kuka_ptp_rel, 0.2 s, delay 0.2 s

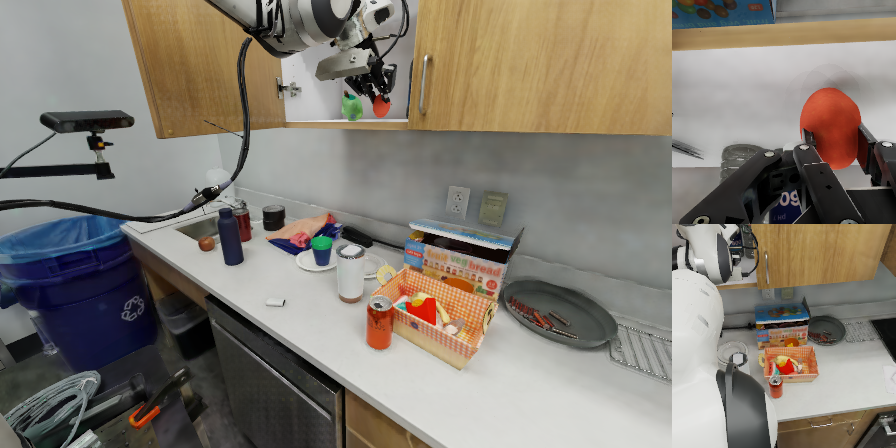R joints 13 15 -4 -88 -4 146 6, 793 117 560, 68 5 -73, -10 100 -2, 31. Camera 166 -342 531, 65 66 -38, 71 -71 -2

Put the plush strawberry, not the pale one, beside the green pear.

PTP_REL {A1 0.19, A2 0.04, A3 -0.17, A4 -0.22, A5 -0.41, A6 0.44, A7 0.57}
GRIP(0.1)
